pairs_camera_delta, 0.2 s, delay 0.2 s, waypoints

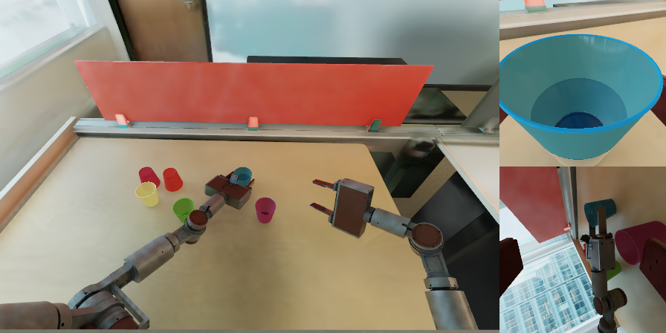R 215 89 766, -71 -27 65, 0 93 38, 78. L -30 48 982, 44 -40 80, 88 35 -32, 84. Base. Camera 812, 0 -68 -73

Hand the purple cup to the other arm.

R: position x=-1 y=-1 z=+1 rotation rx=+0.0 ry=+0.0 rz=-0.4 grip=-1 | L: position x=-5 y=+4 z=-10 rotation rx=-0.3 ry=-0.2 rz=-0.4 | base forward=+0 left=+0 turn_left=+0.0
